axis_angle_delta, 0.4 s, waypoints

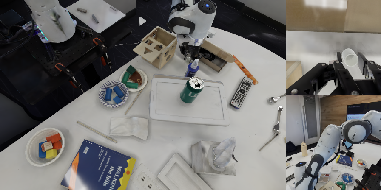R 492 435 24, -1 13 -99, 100 4 -1, 32. Camera 693 -178 728, -30 34 -89, 74 68 1

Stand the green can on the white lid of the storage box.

position: -0.3 -0.3 2.5; rotation: 0.68 0.31 0.66 0.7; gripper: 0.0
